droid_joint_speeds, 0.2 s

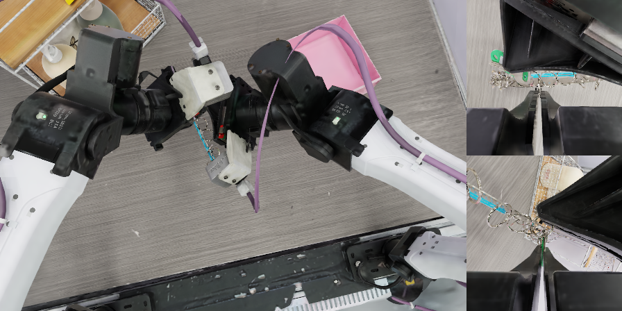R joints 36 91 70 -18 -29 -106, 343 13 219, 25 80 -55, 26 49 83, 4. L joints -31 98 94 -55 28 39, 315 44 224, 15 -64 -76, -98 -20 -2, 2. Camera 141 5 764, 18 -4 -98, -22 -98 0

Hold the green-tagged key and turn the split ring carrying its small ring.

[0.00, 0.01, 0.02, -0.02, -0.01, 0.00, 1.00, 0.02, 0.03, -0.05, 0.10, -0.01, 0.02, 1.00]
